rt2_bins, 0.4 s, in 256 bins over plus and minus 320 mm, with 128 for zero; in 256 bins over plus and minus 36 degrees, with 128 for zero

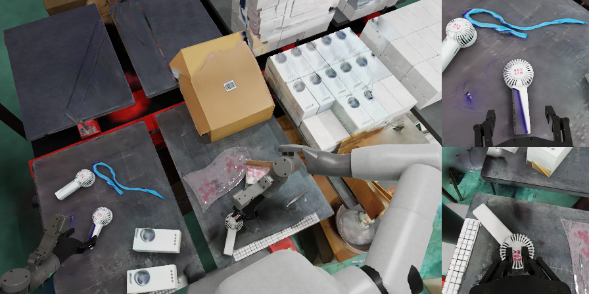R 293 -71 70, -15 68 -71, 98 22 0, 13. L 448 395 79, 48 -43 -76, -66 -75 0, 72. Camera 121 66 1043, 39 -18 -90, -42 -91 0

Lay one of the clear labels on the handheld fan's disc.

0 128 129 127 127 127 129 208 128 128 128 128 128 128 0
